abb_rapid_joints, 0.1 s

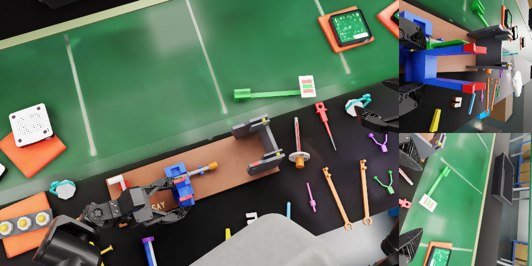R joints 3 -7 -47 -129 30 48 93, 377 -444 242, 76 32 -57, 37 -93 -4, 92. L joints -7 42 -39 -98 11 4 -51, 317 21 56, 0 -87 -50, -100 -1 1, 52. Camera 153 38 1142, 28 -9 -96, -32 -95 0
T_ROB_R: MoveAbsJ [3.2,-6.8,-47.3,-128.6,30.5,48.2,92.5], vmax, fine, tool0;
T_ROB_R: g_MoveTo 92.4;
T_ROB_L: MoveAbsJ [-7.4,41.7,-38.8,-97.7,10.8,4.3,-50.8], vmax, fine, tool0;
T_ROB_L: g_MoveTo 52.0;

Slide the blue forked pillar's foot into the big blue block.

T_ROB_L: MoveAbsJ [-7.5,41.4,-39.0,-96.8,10.6,3.6,-50.9], vmax, fine, tool0;
T_ROB_L: g_MoveTo 38.1;
